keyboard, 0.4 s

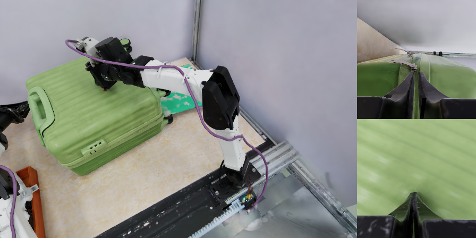R -298 483 532, -81 40 42, 46 0 89, 0. L -647 624 554, 19 6 98, -1 -100 6, 5. Camera 753, 0 80 60, 100 0 0

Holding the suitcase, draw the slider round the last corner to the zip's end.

L> d4 r1 w6 x1
